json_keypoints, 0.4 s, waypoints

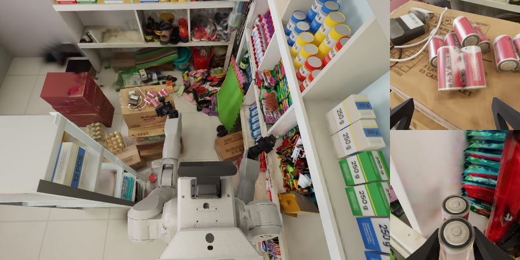R 457 -490 136, 51 -80 -31, -84 -54 1, 33. L 774 272 50, 64 57 -50, 60 -79 -13, 82. Camera 16 44 1358, 39 -2 -92, -3 -100 1
{"right": {"points": [396.8, -393.9, 173.2, 479.9, -476.2, 135.3, 435.0, -504.7, 135.9]}, "left": {"points": [696.1, 202.6, 110.3, 804.3, 231.2, 43.2, 742.7, 311.9, 56.5]}}

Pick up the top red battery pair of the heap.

{"right": {"points": [422.4, -410.5, 170.8, 487.2, -506.2, 132.8, 451.1, -522.4, 132.6]}, "left": {"points": [722.7, 206.6, 93.3, 830.1, 242.7, 28.1, 762.1, 319.8, 41.1]}}
